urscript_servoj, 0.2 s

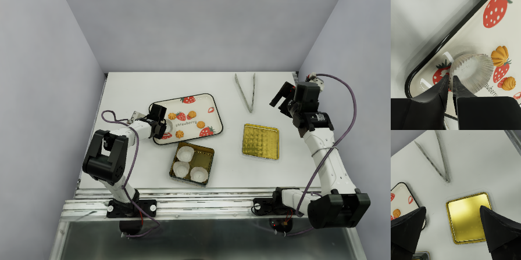R joints 0 66 66 -33 11 29, 345 -316 260, 81 -18 -55, -40 -87 -30, 83. L joints -19 96 52 -20 -19 -82, 356 205 36, 49 17 -85, 82 -41 39, 3. Camera -169 45 952, 50 -1 -86, -1 -100 0
servoj([0.0035, 1.1545, 1.1433, -0.5846, 0.1925, 0.4981]) # right
rq_move(0) # right
servoj([-0.3327, 1.6679, 0.9000, -0.3485, -0.3370, -1.4375]) # left
rq_move(244) # left

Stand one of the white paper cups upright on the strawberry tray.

rq_move(209) # left
